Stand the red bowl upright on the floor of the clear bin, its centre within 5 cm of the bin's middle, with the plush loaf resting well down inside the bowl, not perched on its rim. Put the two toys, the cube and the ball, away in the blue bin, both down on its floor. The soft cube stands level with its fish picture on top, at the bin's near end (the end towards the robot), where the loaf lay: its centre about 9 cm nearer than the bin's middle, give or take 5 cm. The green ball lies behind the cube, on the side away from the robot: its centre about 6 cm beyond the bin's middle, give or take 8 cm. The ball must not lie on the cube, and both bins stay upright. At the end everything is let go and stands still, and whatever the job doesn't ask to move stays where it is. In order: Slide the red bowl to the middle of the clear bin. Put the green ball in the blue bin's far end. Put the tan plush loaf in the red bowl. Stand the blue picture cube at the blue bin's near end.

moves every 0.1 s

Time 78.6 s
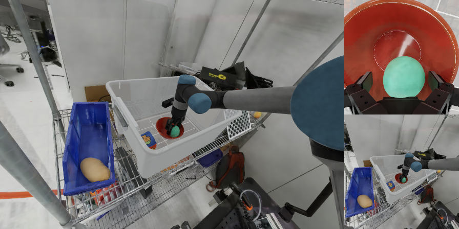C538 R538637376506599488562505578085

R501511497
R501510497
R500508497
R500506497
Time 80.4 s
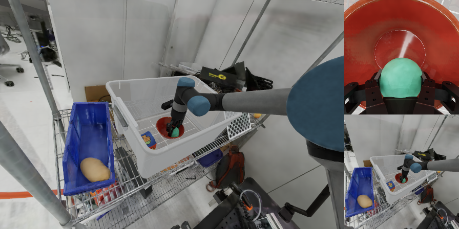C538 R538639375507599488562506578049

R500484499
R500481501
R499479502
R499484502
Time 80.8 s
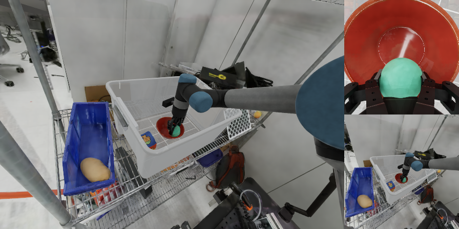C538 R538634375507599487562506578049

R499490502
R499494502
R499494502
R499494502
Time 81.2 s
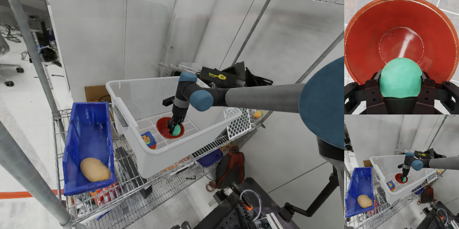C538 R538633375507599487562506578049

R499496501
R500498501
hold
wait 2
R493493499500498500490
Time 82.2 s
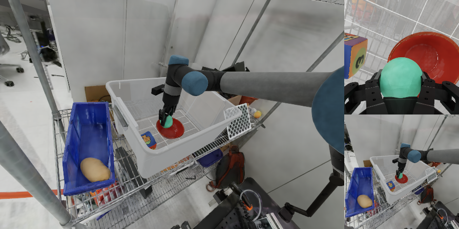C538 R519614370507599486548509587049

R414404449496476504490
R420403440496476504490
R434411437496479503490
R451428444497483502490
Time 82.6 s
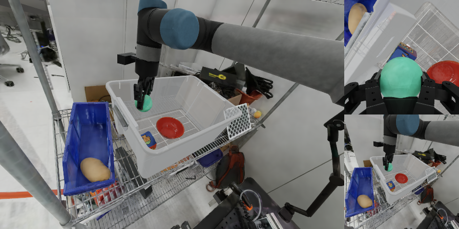C538 R493583352507598484524514596049

R471453461498489501490
R487479482499495501490
R497495495
hold
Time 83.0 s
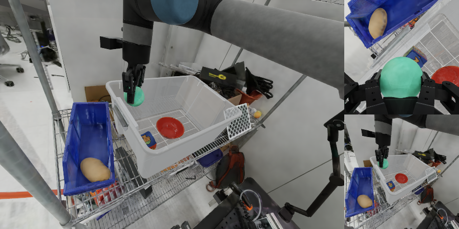C538 R486571342507598483514516598049

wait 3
R486503493499495501490
R456508476498485502490
R430514458496476503490
R435516457496478503490
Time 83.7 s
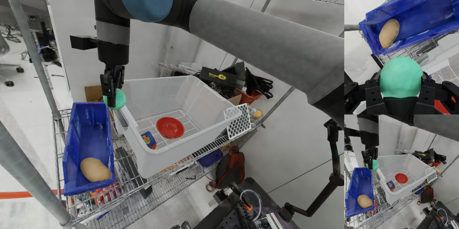C538 R470573333507598482495519598049

R465511475497488501490
R491506492499497500490
R500504499
R500504499
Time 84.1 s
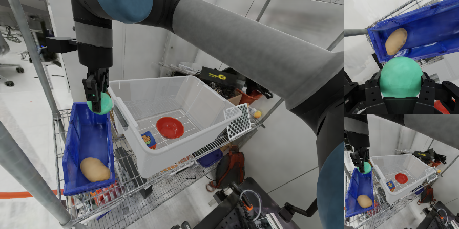C538 R464575329508598481488520597049

R499502500
R500502500
R500502500
R500502500
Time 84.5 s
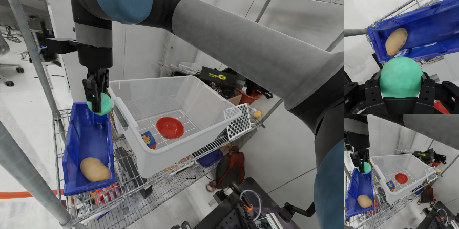C538 R464575329508598481488520597049

hold
hold
R493517505
R478557518502500500490
R462607532504499501490
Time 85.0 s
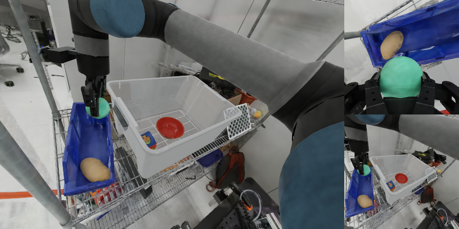C538 R461582331508598481488520597049

R457640535505499501490
R473596522503499501490
R481585514503500500490
R488561509
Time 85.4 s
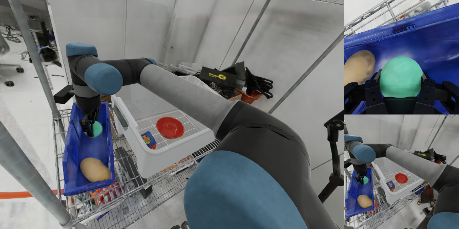C538 R449625342507599486488514598049

R490550507
R498513501
R499500500
hold
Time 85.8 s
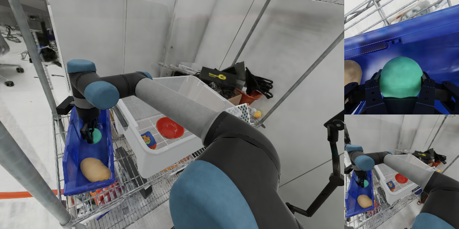C538 R448633343507599487488514598049

hold
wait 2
R500506500
R500511500
R500513500
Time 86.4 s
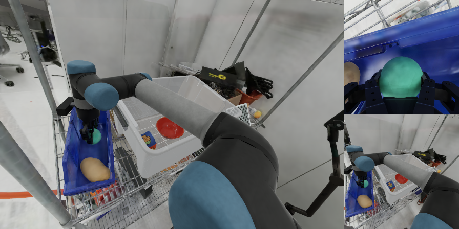C538 R448635343507599487488513598049

R501511500
R501509499
R501508499
R501506500500500500536
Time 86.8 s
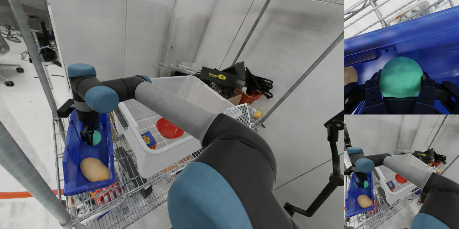C538 R448637343507599487487513598049

R501504500500500500536
R501503500500500500536
R500501500500500500530
R500500500500500500518
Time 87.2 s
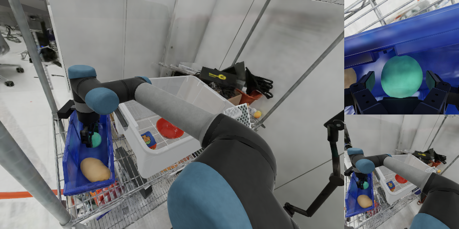C538 R448638343507599487487513598081

R500500500500500500507
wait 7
R501494500
R501488500
R500483500
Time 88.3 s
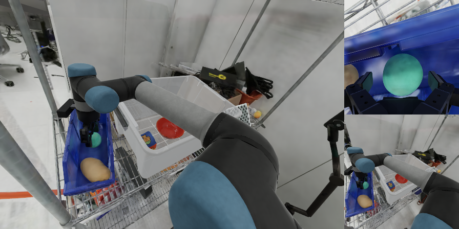C538 R448636342507599487488514598085

R500482501
R499480501
R499479501
R499479502
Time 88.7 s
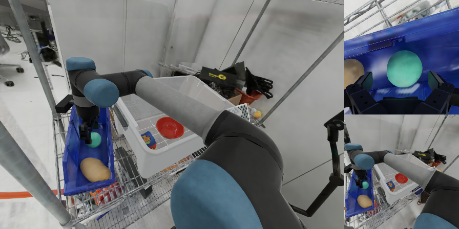C538 R448631342507599487488514598085

R499478501
R499484501
R499489502
R499494502
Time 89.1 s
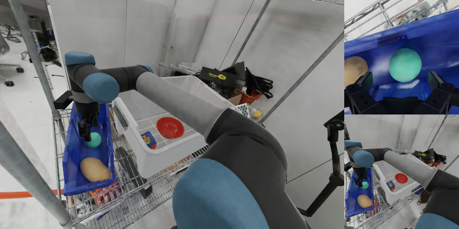C538 R448627342507599487488514598085

R499495501
R500497501
R500497501
R500497501
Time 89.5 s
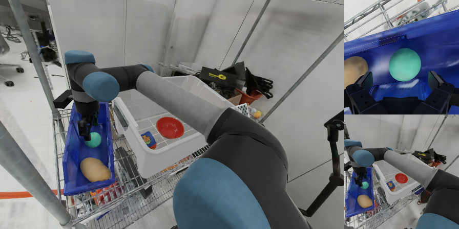C538 R448626342507599487487513598085

R500498501
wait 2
R501498494500502499500
R505496478500507496500
R512493457501513492500
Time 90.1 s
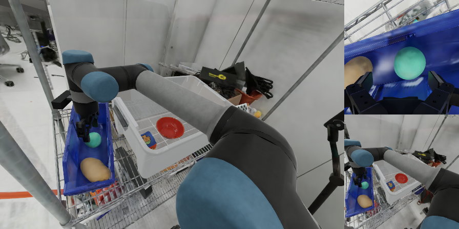C538 R449625338509599487493514599085

R520490441502517489500
R526489435502518488500
R526491440502516489500
R520495458502511492500
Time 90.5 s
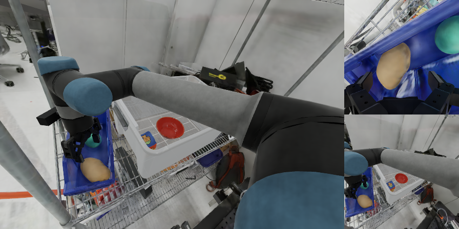C538 R457622318519597486514512598085

R509498480502505496500
R502500494
R499501498
R499501498
R499501498
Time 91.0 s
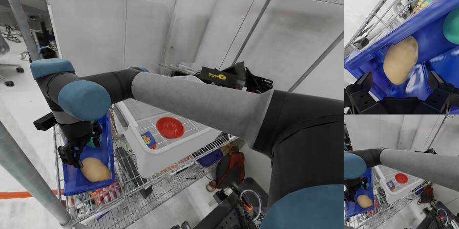C538 R459621314522597487519509598085

hold
hold
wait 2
R502507499
R503512499499501501500
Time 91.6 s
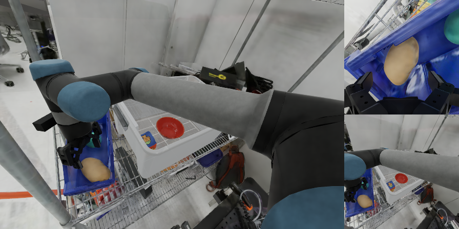C538 R459622313522597487519509598085

R504517498
R503517499
R503515499500501501500
R504516499
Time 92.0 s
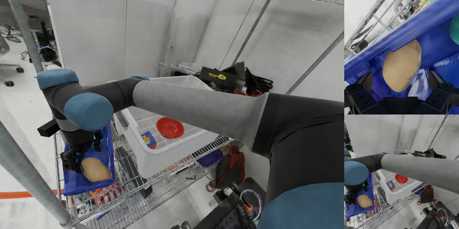C538 R460628312520597486520510598085

R505517498
R505517499
R505518499
R505519498
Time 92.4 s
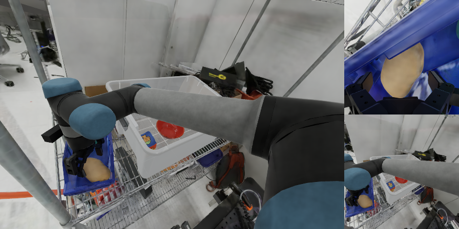C538 R461632312520597486520510598085

R505519498
R505518498
R504513499
R504511499
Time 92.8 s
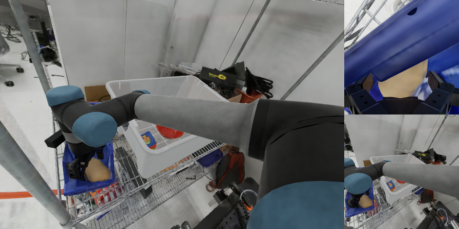C538 R462637311520597486520510598085

R504510499
R504510499
R503508500
R503506500
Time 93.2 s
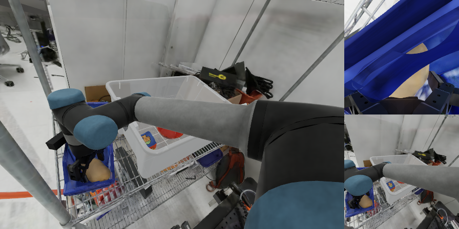C538 R462639311520597486520510598085

R503505500
R502504501499500499460
R502503501499500499460
R502502501499500500460
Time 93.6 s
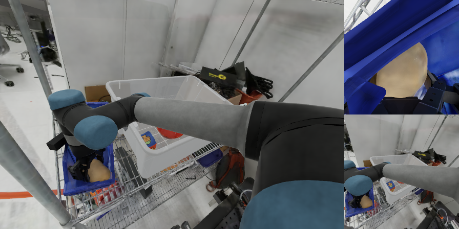C538 R463640311520597485520510597066

R501501500500501500460
R500500500500500500460
R500500500500500500460
R500500500500500500460
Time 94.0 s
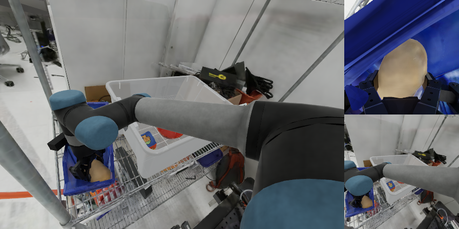C538 R463640311520597485520511597061

hold
hold
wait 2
R500494500
R500488500
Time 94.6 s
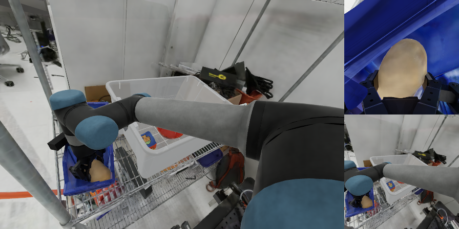C538 R463640311520597485520511597061

R500483500
R499481501
R499480501
R498479501
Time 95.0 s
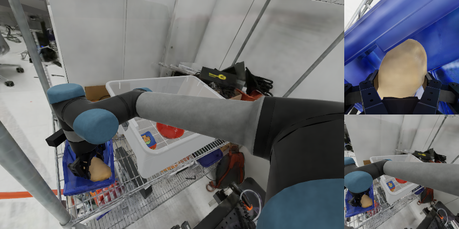C538 R463634310521597485521511597061

R498485501
R498491501
R498495501
R498495501
R498495501
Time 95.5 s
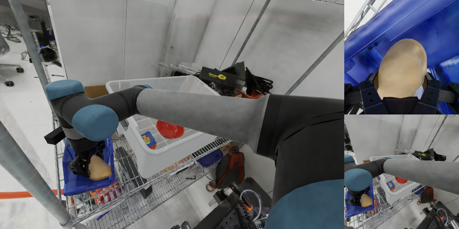C538 R463632310521597485521511597061

R499496501
R499497501
R499498500
hold
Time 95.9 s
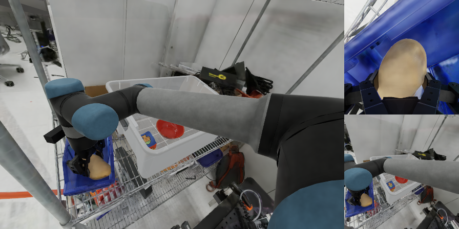C538 R463631311520597485520510597060

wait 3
R499492503
R497472509
R495444516
R496418521
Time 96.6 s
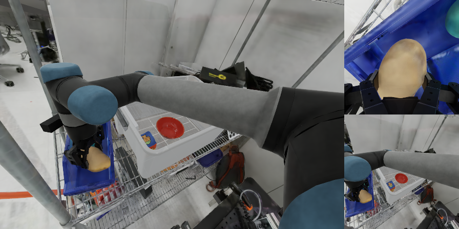C538 R462623313520597485520511597060

R500402522
R505396519
R510403514
R512420509
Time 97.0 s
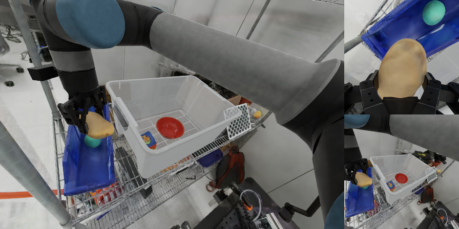C538 R464583320520597485520510597060

R510447505
R506476502
R502494502
R501500502
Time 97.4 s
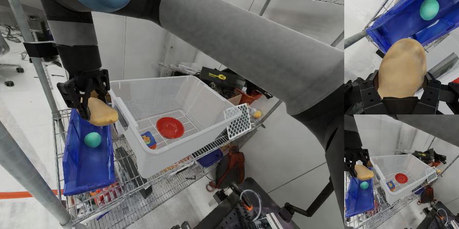C538 R465573320520597486520510597060

R501501502
R501502501
R501502502
hold
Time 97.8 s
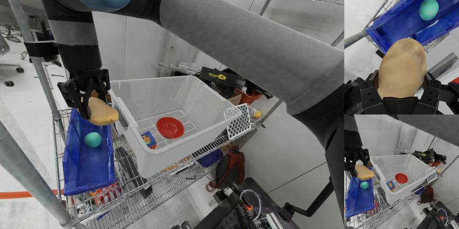C538 R466573320520597486520510597060

hold
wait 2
R524498523
R572492563
R593489576
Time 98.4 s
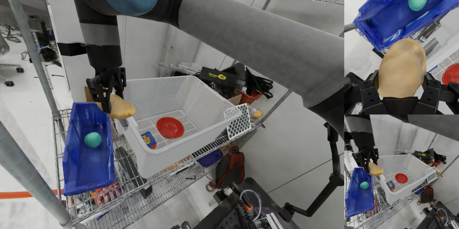C538 R475573329520597485520511597060

R562491548
R519496513
hold
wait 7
R506512511
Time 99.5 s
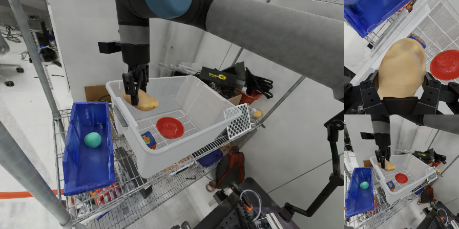C538 R491571341520597485520510597060

R523545540
R550587573
R542571557
R557584560
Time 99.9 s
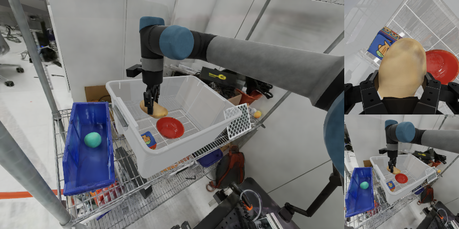C538 R504594360520597486520510597060

R572595560
R564583551
R557566534
R540546520
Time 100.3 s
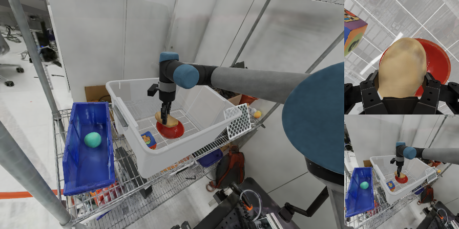C538 R526620377520597486520510597060

R534539516
R510512504
R502504500
R502504500
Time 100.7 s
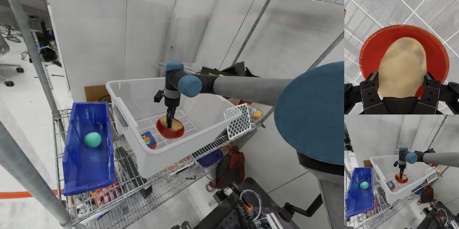C538 R531626379520597486520510597060

R501503500
hold
hold
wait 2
R500506500
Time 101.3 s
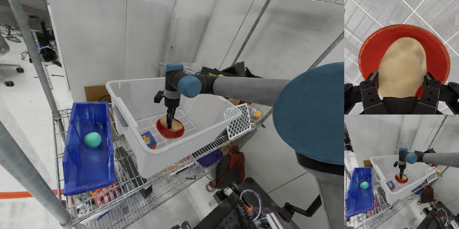C538 R531627379520597485520510597060

R500512500
R500517500
R501517500
R501517500
